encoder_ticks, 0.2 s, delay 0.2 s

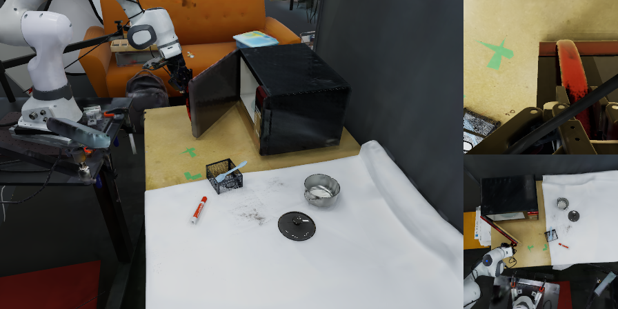R joints 87 34 -48 -145 41 173 32, 453 184 197, 31 -17 -94, 48 88 0, 25. Camera 670 -1122 899, -2 79 -62, 100 2 0
3037,2436,1504,402,2514,4018,2415,25

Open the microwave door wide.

3238,2506,1401,405,2520,3913,2627,0
